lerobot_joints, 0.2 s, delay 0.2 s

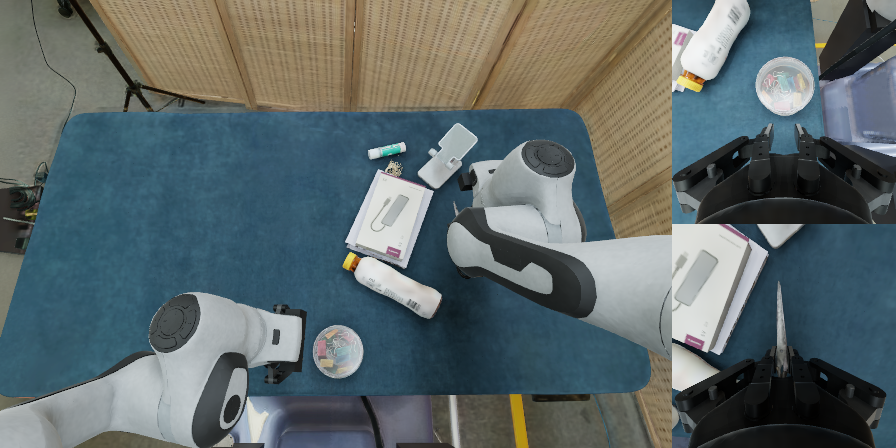R joints -37 17 30 -133 -15 147 -48, 516 -298 89, 0 1 -100, 13 -99 -1, 14. L joints 104 19 -125 -171 -15 166 41, 294 62 99, -2 -34 -94, -100 6 0, 30. Camera 245 -13 868, 36 0 -93, 0 -100 0
{"right_j1.pos": -36.7, "right_j2.pos": 17.0, "right_j3.pos": 30.0, "right_j4.pos": -133.4, "right_j5.pos": -15.0, "right_j6.pos": 147.1, "right_j7.pos": -47.5, "right_grip.pos": 17, "left_j1.pos": 104.1, "left_j2.pos": 19.0, "left_j3.pos": -124.9, "left_j4.pos": -170.9, "left_j5.pos": -14.7, "left_j6.pos": 165.6, "left_j7.pos": 41.2, "left_grip.pos": 36}

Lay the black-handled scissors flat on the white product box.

{"right_j1.pos": -30.4, "right_j2.pos": 19.8, "right_j3.pos": 28.9, "right_j4.pos": -129.3, "right_j5.pos": -16.6, "right_j6.pos": 145.7, "right_j7.pos": -34.7, "right_grip.pos": 0, "left_j1.pos": 104.1, "left_j2.pos": 19.0, "left_j3.pos": -124.9, "left_j4.pos": -170.9, "left_j5.pos": -14.7, "left_j6.pos": 165.6, "left_j7.pos": 41.2, "left_grip.pos": 35}
